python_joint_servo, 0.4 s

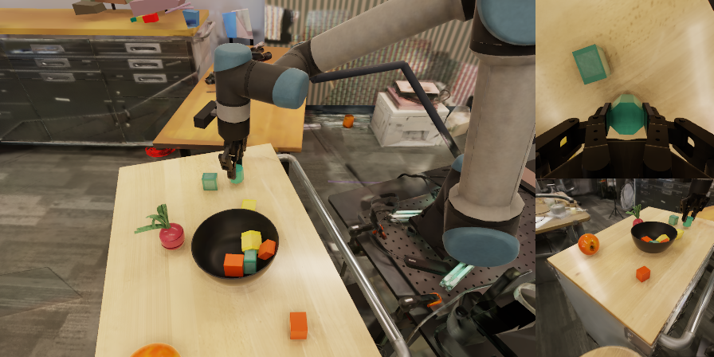R joints -222 -76 107 -123 -88 -7, 505 -259 48, 5 -1 -100, -57 -82 -2, 35. Camera 604 360 547, -22 -73 -65, -96 29 0
arm.servo_j([-3.867, -1.330, 1.865, -2.153, -1.542, -0.123])
arm.gripper.move(0.035)

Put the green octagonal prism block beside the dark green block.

arm.servo_j([-3.867, -1.324, 1.871, -2.165, -1.541, -0.124])
arm.gripper.move(0.000)
